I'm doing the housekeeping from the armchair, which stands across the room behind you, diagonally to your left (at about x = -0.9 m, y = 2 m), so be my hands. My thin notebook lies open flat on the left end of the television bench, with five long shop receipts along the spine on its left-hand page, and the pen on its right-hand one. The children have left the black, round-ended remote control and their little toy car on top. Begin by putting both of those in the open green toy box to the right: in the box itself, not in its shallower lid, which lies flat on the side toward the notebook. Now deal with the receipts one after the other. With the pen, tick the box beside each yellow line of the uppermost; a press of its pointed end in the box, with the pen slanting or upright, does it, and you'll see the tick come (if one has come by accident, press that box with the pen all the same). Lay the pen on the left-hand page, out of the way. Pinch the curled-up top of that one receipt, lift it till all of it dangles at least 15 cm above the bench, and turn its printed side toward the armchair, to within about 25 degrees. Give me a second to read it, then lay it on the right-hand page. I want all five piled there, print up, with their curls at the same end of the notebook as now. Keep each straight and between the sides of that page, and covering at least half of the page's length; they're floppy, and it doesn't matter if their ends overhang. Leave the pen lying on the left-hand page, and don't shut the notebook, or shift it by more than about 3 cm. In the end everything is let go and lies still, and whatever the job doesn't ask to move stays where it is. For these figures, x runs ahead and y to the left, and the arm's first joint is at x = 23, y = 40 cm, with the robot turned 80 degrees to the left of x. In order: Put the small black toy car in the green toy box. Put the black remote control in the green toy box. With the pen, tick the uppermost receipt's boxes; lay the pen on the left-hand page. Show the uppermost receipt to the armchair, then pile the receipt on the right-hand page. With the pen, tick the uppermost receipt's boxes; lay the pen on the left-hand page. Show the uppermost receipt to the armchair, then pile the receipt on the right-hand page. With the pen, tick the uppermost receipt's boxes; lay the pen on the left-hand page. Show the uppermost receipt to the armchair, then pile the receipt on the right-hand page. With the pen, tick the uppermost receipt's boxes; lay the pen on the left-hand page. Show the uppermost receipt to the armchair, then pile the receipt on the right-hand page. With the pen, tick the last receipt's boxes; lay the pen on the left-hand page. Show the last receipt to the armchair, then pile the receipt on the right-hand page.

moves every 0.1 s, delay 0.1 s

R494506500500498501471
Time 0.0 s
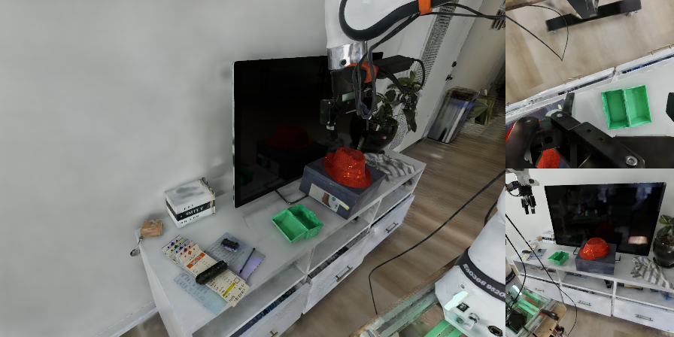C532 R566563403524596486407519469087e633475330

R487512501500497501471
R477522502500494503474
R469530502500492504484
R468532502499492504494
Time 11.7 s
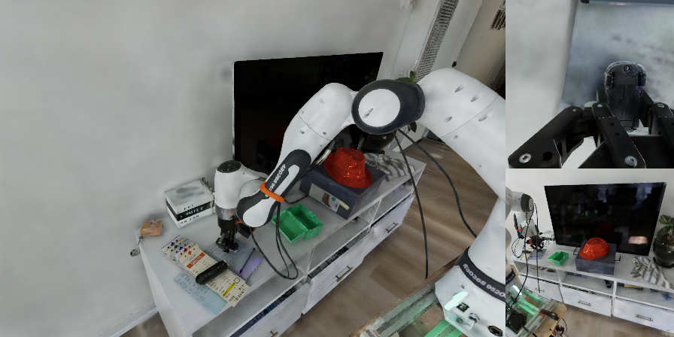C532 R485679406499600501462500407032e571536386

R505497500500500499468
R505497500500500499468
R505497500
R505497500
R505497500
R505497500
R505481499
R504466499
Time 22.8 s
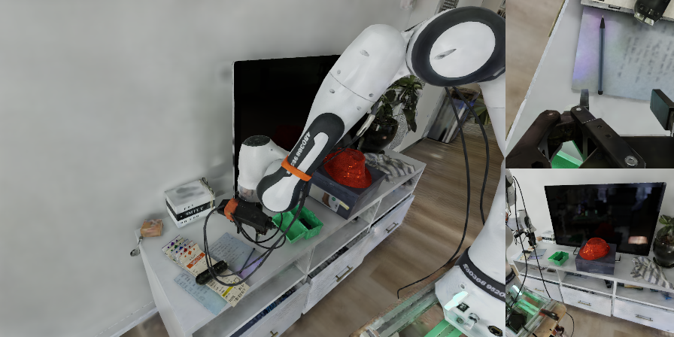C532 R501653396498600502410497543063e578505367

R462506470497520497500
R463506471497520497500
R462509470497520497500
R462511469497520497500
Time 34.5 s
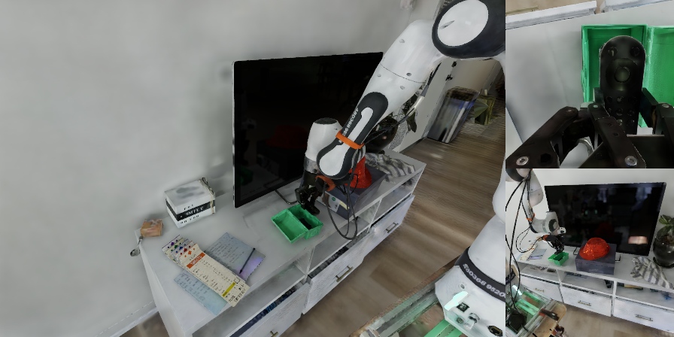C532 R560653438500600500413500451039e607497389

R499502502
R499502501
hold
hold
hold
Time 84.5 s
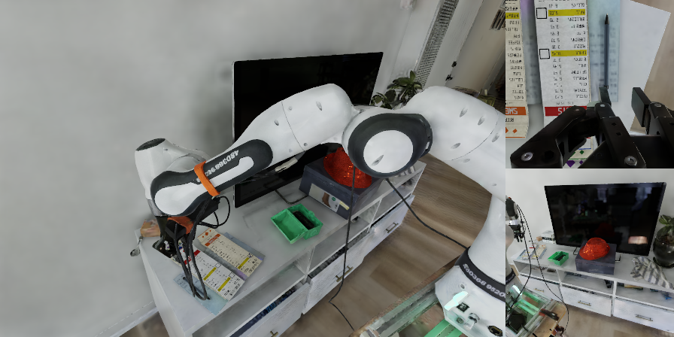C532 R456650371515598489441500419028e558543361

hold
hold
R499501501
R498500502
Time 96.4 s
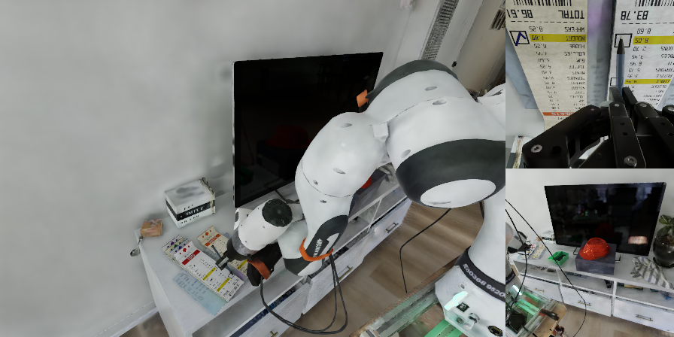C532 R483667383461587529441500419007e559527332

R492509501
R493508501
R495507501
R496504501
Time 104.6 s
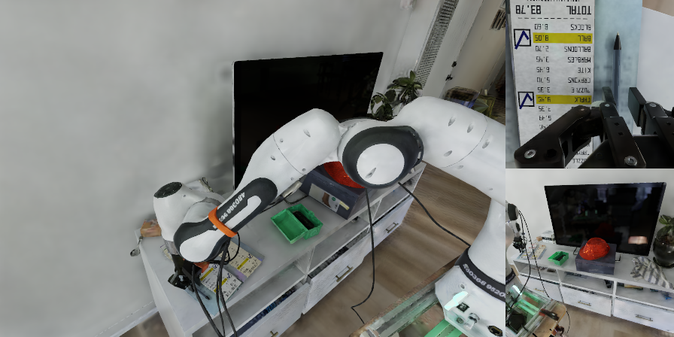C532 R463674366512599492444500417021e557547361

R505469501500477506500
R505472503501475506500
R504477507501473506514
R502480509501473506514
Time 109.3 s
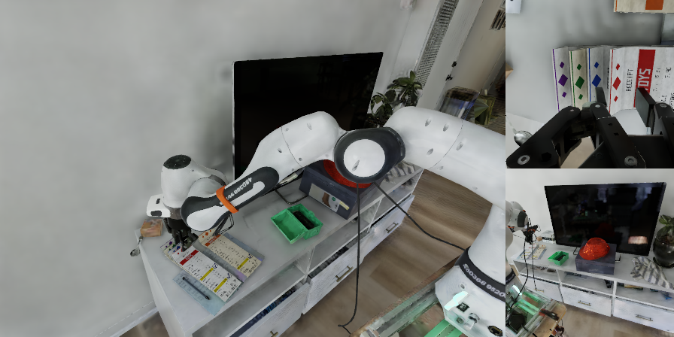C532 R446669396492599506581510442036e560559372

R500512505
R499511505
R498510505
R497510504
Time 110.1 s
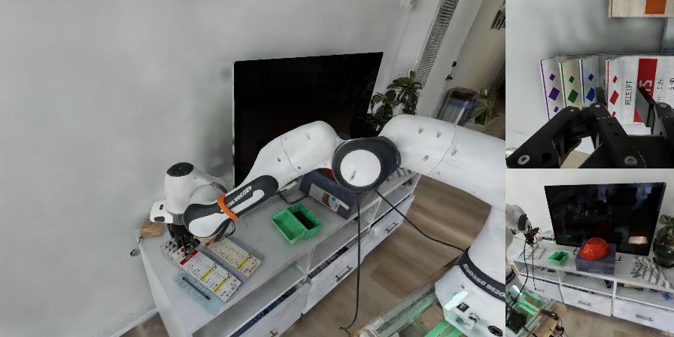C532 R447675397492600505580509440036e560564372

R496502503
R496500503
R497499503
R498499503
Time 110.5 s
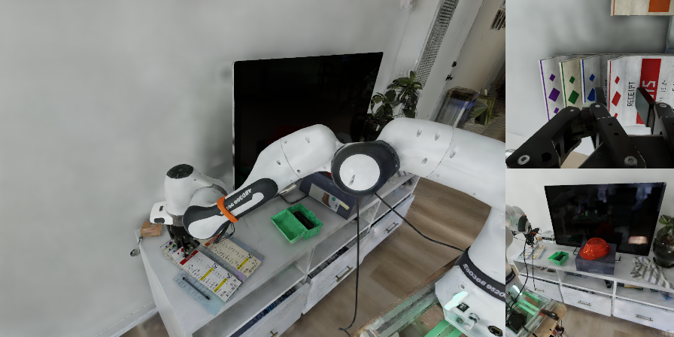C532 R446676397491599505580510441036e560566371

hold
hold
R502501500
R502500499
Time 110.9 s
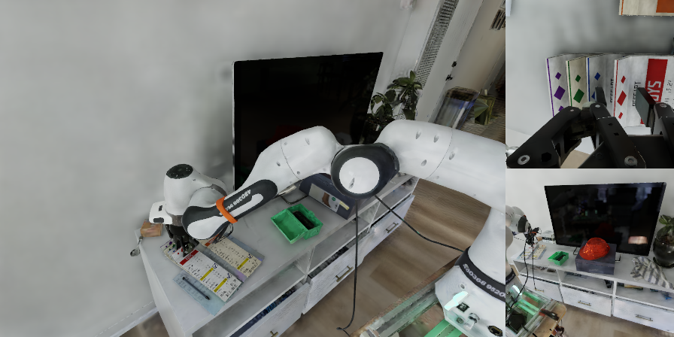C532 R445676398491599507581511442036e560567370

R502500499
R502499499
R502499499
hold
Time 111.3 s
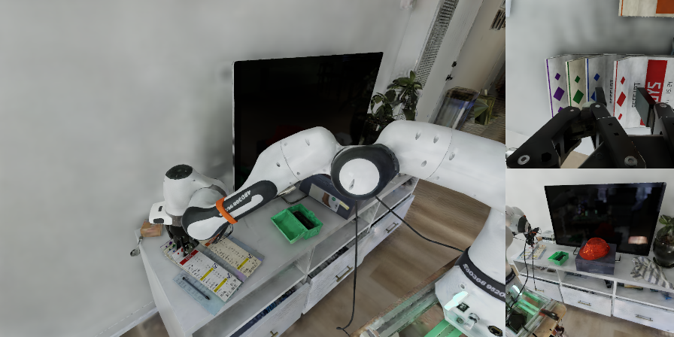C532 R446676398491599507581511442036e560567370

hold
hold
hold
hold
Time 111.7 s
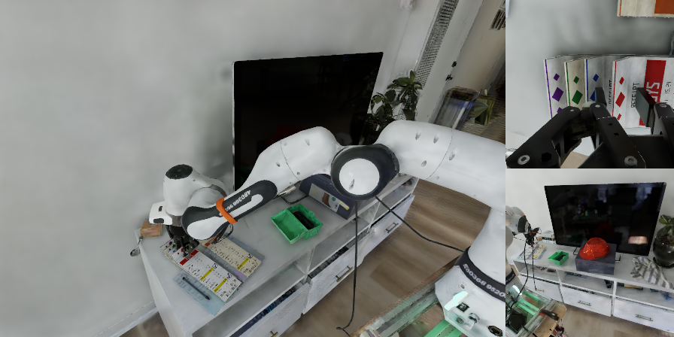C532 R446676398492599506581511442036e560567370

hold
R501499500500500499465
R501499500500500499465
R500499500500500500469
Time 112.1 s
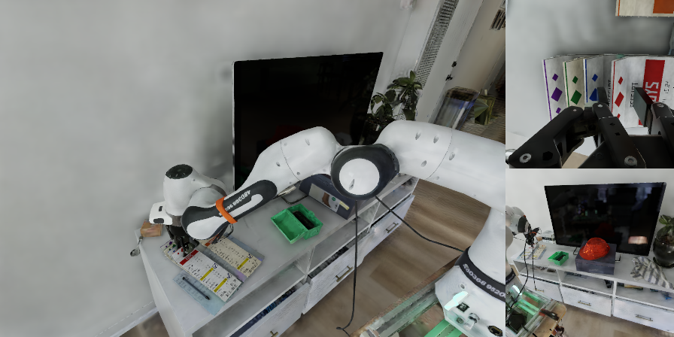C532 R446676398492599506581510442027e560567370

R499499500500500500478
R500500500500500500487
hold
hold
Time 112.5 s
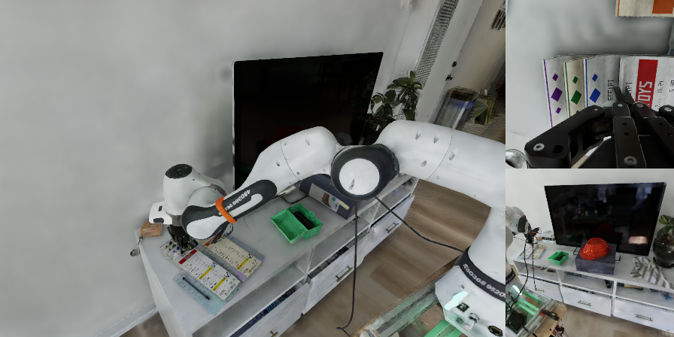C532 R446676398492600506581510442003e560567370

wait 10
R503486497
R507472495499500499498
R514451490
R521434487498501497498
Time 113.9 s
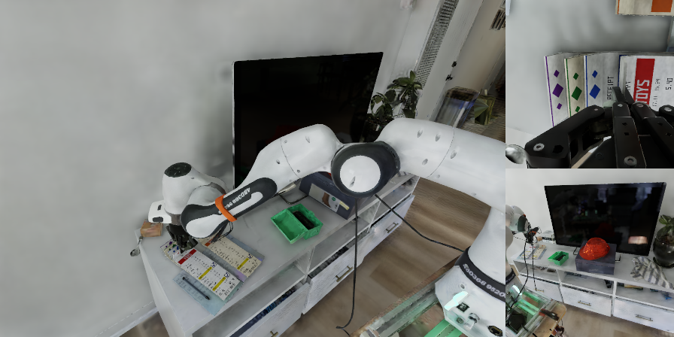C532 R446673397492600506581510442003e560563371

R531425481497502497498
R539423475496501496498
R538445477497501496498
R544448473497501496498
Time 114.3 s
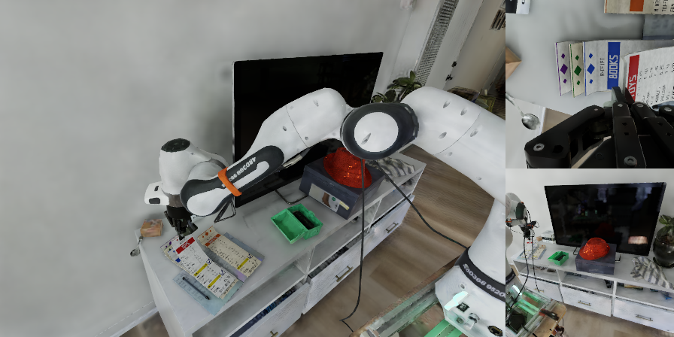C532 R448653395493600505581508442003e562543374

R547448469497501496498
R550442466497501496498
R551433466497502496498
R543448474498502497498
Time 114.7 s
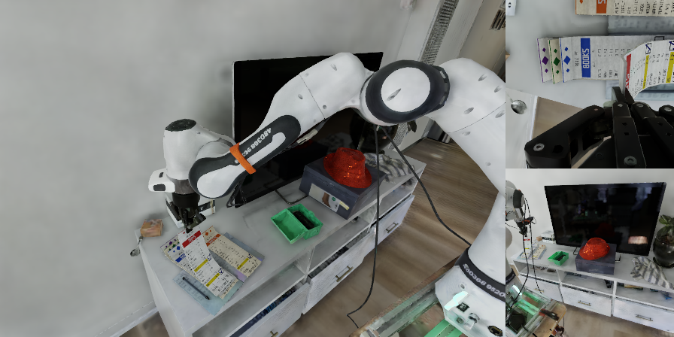C532 R458636387497600501581503441003e569524375

R542445477499505497498
R541443479499508498498
R540435481499514498498
R540427485500518499498
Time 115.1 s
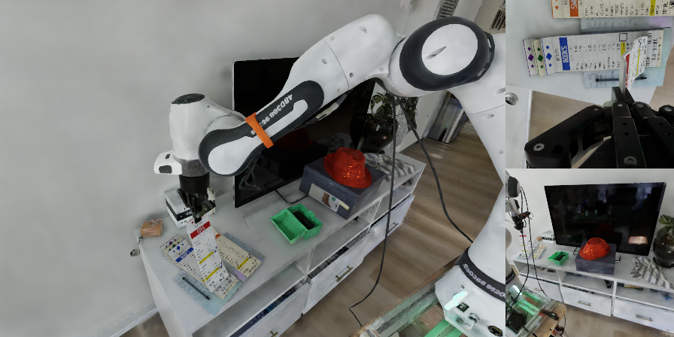C532 R467620383499600499576500436003e578509373

R537424491501522499498
R534426494501525499498
R531430497501527499498
R528435499502527499498
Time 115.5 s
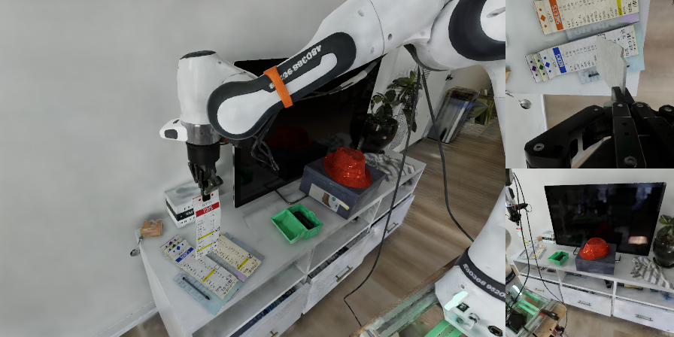C532 R473600382500600498562499421003e586497369

R525440500502527499498
R523443500502527500498
R518462499501528500498
R513479499501529500498
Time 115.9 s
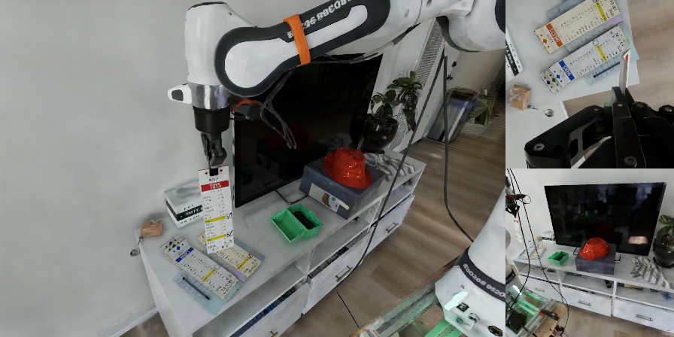C532 R478581383500600499538499408003e594490363

R509494499501530499498
R507503499501530499498
R506505498501522499498
R504503497501513499498
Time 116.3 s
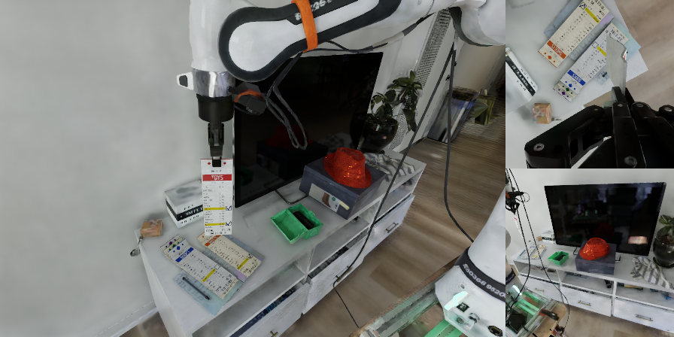C532 R480577383500600499510499401003e596488362

R503502497502506500498
R503501497502503500498
R503501497
R503501498
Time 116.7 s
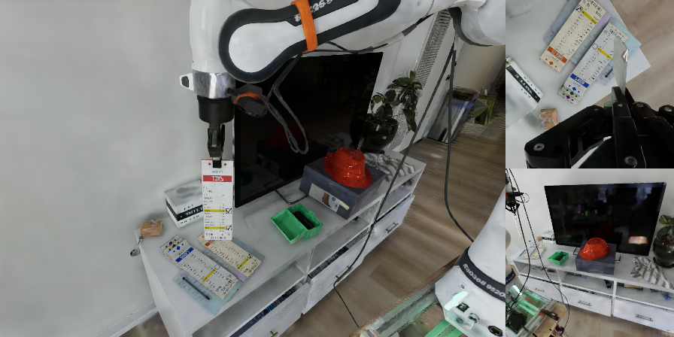C532 R480578383500600498503498400003e596488362

R503501498
R502500499
hold
R500499502
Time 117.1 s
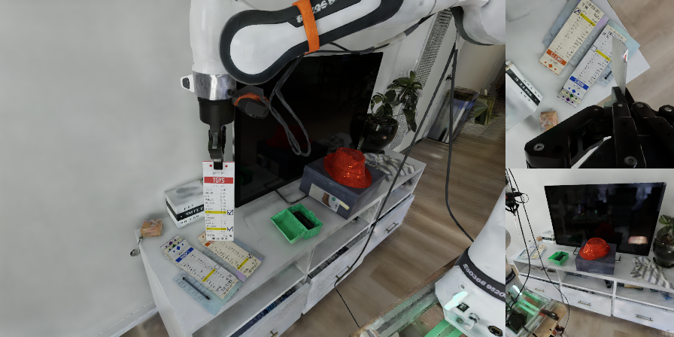C532 R482578382501600499502499400003e597487361

R499500503
R498501503
R498501503
R498501502
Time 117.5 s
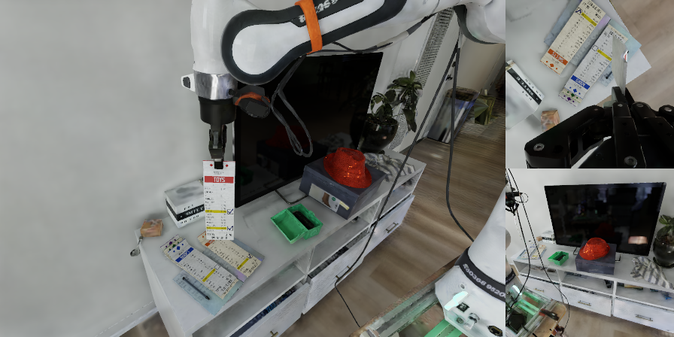C532 R482578382500600500502500400003e597487360

R499501502
hold
hold
hold
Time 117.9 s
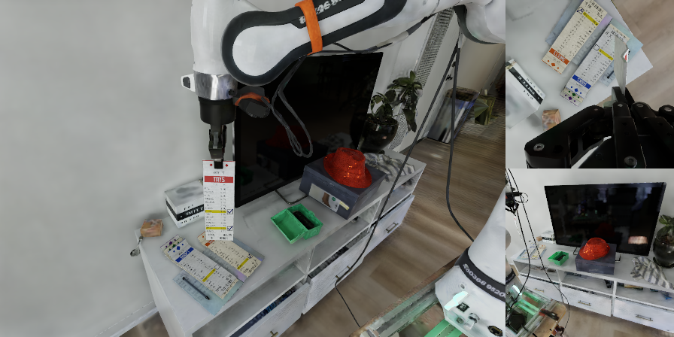C532 R481578382500600500502500400003e597487361

hold
hold
hold
hold
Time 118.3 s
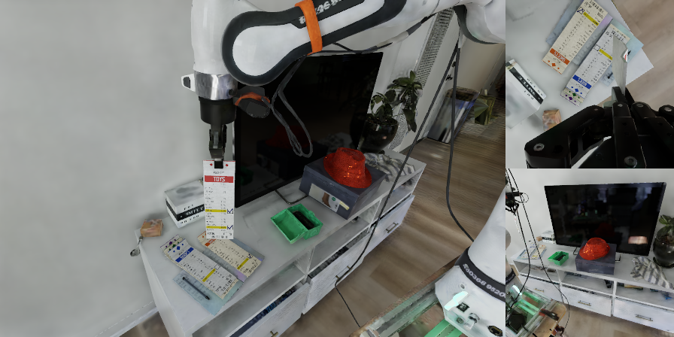C532 R481578383500600500502500400003e597487361

hold
hold
hold
hold
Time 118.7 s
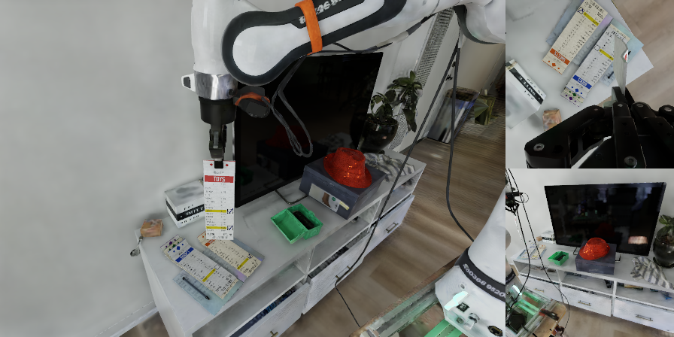C532 R482578383500600500502500400003e597487361

hold
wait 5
R499499499500491500498
R499499499499482500498
R499499500499475500498
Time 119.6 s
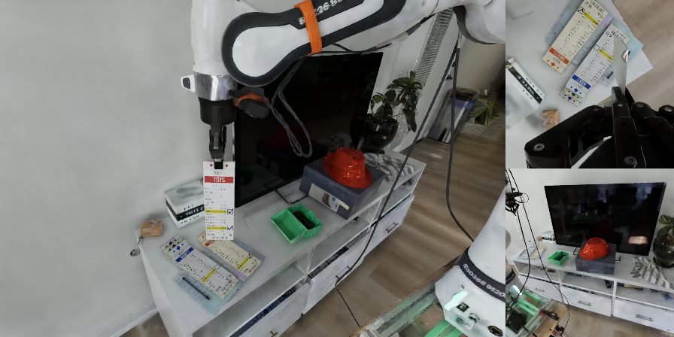C532 R481578382500600500508500400003e597487361

R499500501499471500498
R508512502500473500498
R517524503500476500498
R521528503500481500498
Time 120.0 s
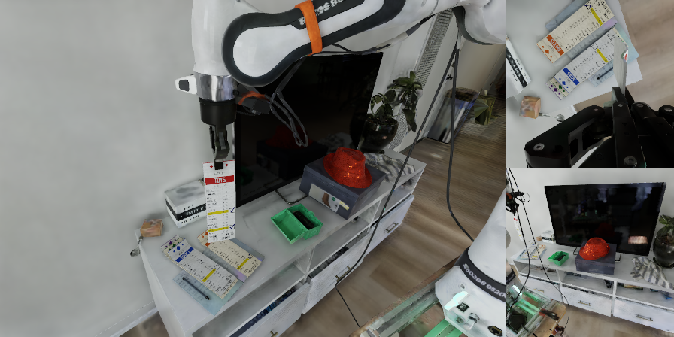C532 R482580383500600499534500406003e598487362

R528533503500482499498
R532533503501481500498
R535533502501481500498
R538533502502480500498
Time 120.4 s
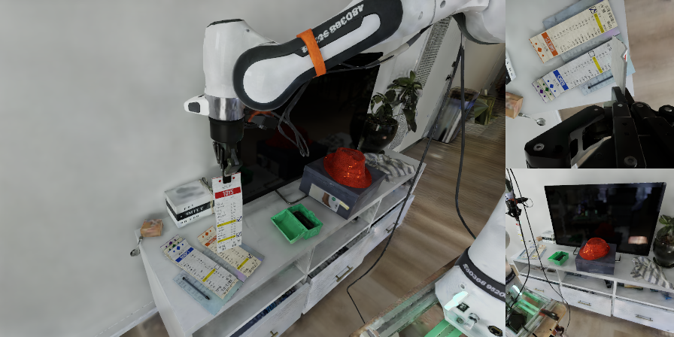C532 R487591384500600498548498412003e599487363

R540532502502480500498
R540531503502480500498
R538533505502481500498
R535534507502481500498
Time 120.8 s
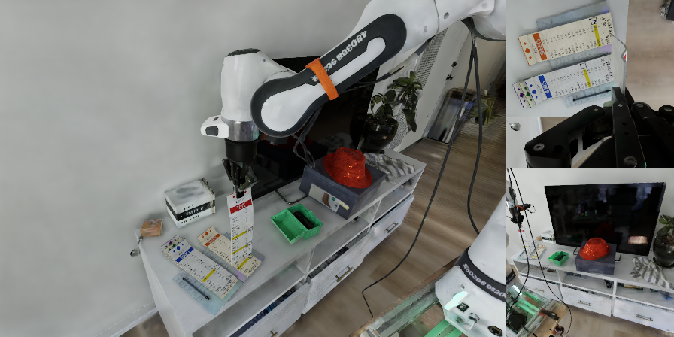C532 R496603385501600498565498424003e601486363

R533536508502481500498
R524524506501486501498
R511525510501490501498
R498528515501492501498
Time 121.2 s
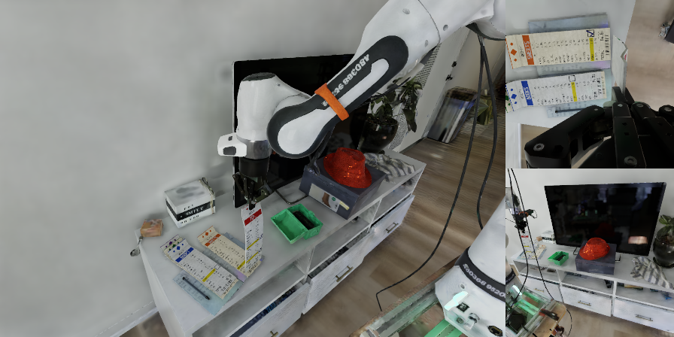C532 R503613386501600499576499435003e602486365

R490536520501492500498
R490531517500494500498
R481532520499496500498
R474530522
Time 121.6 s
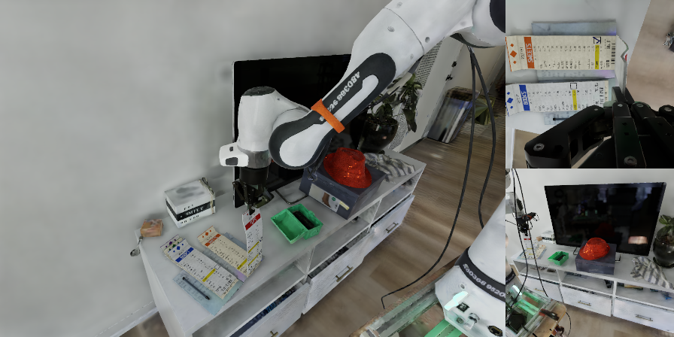C532 R502622391500600500580500440003e598490370

R467531525
R471526520
R471529520
R470532521
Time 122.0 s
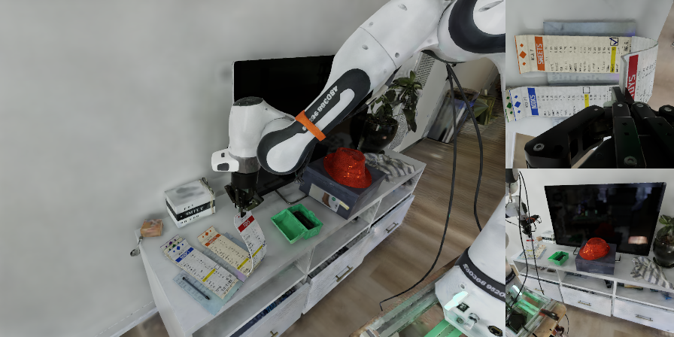C532 R495630396499600499581500442003e591498377

R468535524
R474529520
R474532520
R474534521
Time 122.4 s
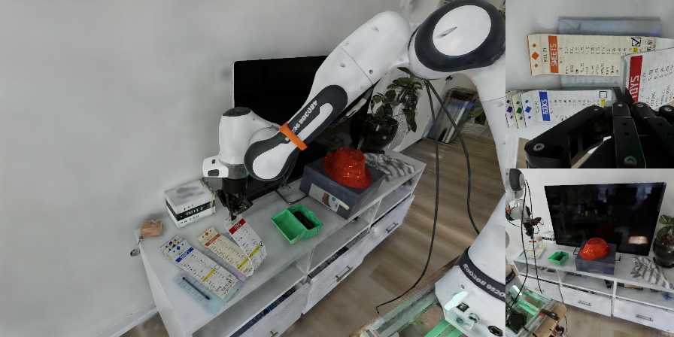C532 R489637400499600499581501442003e586506381

R472536524
R478530520
R478533520501500497498
R478535520501499497498
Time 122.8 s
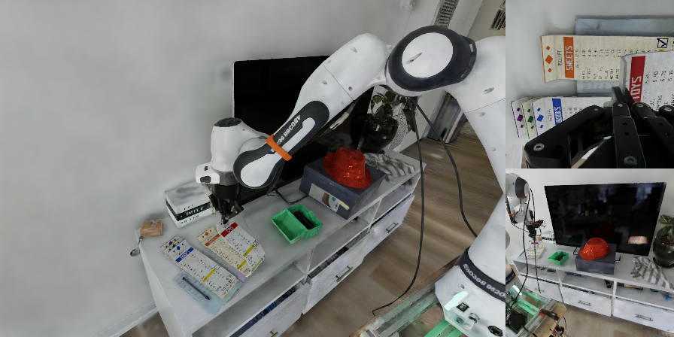C532 R482646405498600499581501441003e580516385

R476538522501499497498
R480532519501499497498
R479534519502499497498
R478536520502498497498
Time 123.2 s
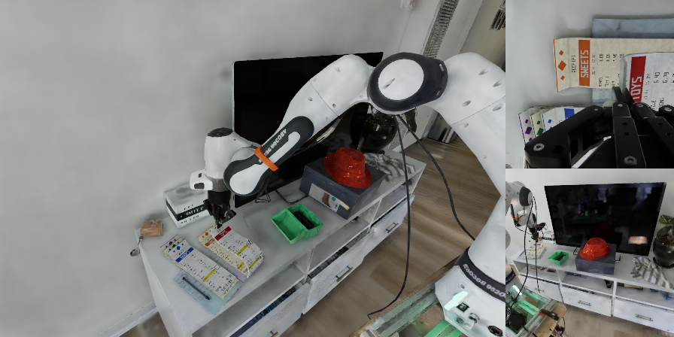C532 R475657409497600498580501440003e574528387

R476538522502498497498
R477539520502498497498
R480539518502499497498
R484536515502499497498
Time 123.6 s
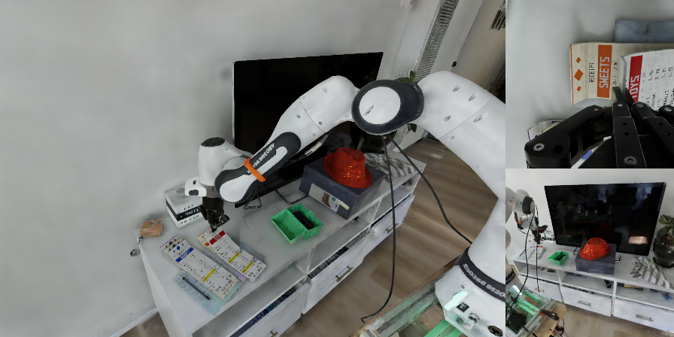C532 R470665413498600498580501440003e571539387

R487533513502498497498
R490522510502498497498
R493513507502498497498
R496505506502498497515
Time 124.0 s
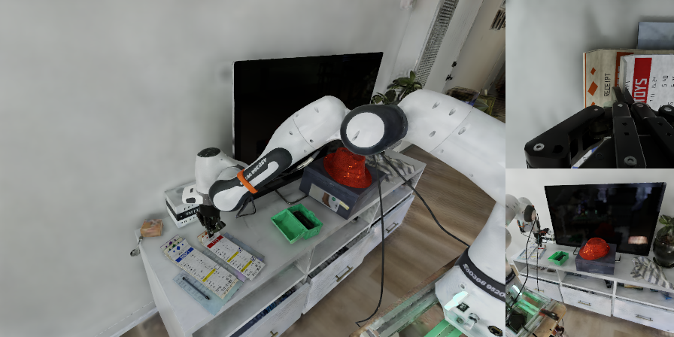C532 R467675415498600498580500440003e568550386

R498500504502498497515
R499498504502498497512
R501499503502498497500
R501500502501498498500
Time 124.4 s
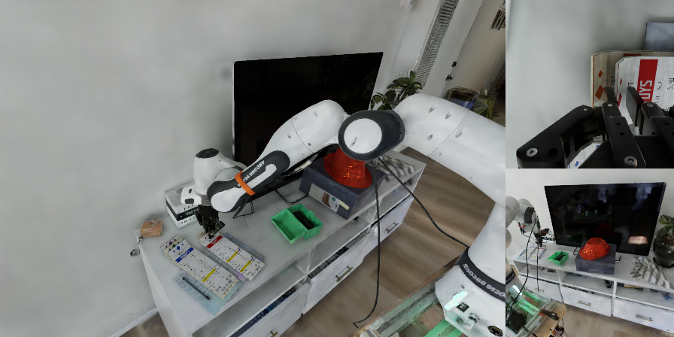C532 R466675417499600499581500441017e567553385

R501501500
hold
hold
hold
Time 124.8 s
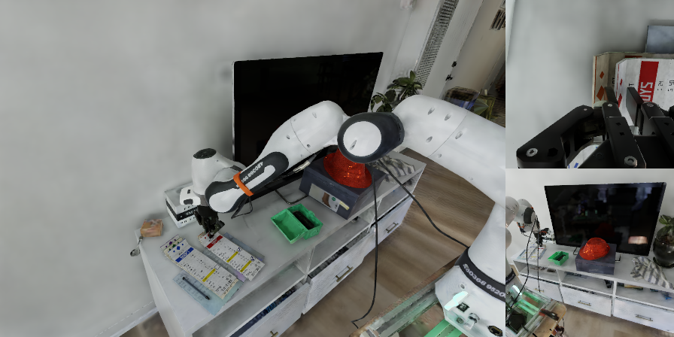C532 R466675417500600500581500442017e567554384

hold
hold
R500483497499502499500
R500466496498503498500
R498460488498511497511
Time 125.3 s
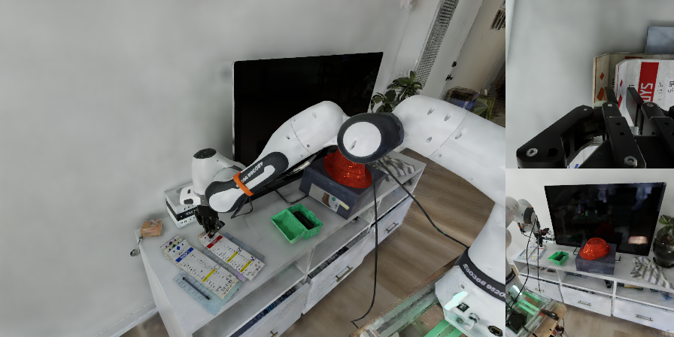C532 R466675417501600500581499441017e566553384

R496457480498518496511
R495463472498524496508
R496471469499527496500
R497476469499528496500
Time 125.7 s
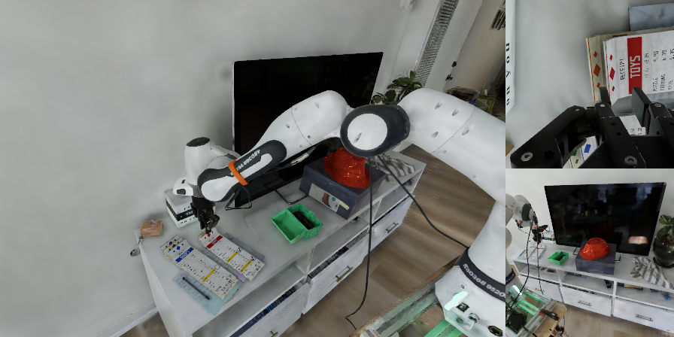C532 R463664413503600497571496429028e566548382

R499479472500529495500
R500479475501529495500
R500478476501529495500
R499477477502529495500
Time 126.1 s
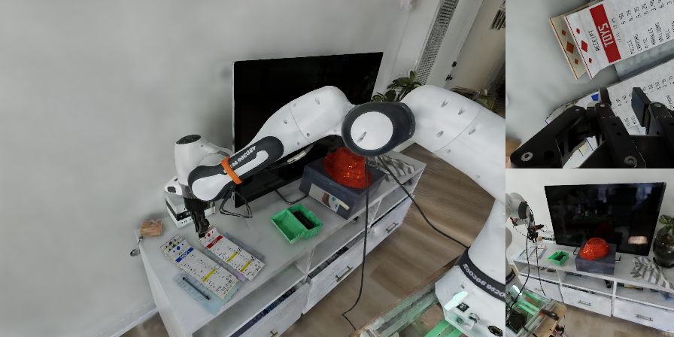C532 R460659402505600494546493411028e563545377

R499476477502529495500
R499476477502529495500
R498477477502530494500
R498477477502530494500
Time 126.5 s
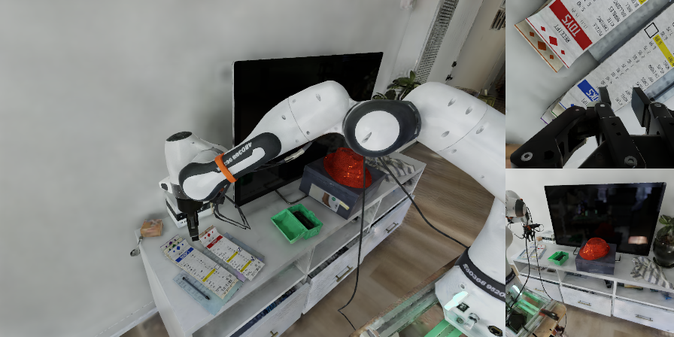C532 R459654395507600493523492403028e562543374

R498478478502530494500
R497478478503530495500
R497479479503529494500
R498478479503529494500
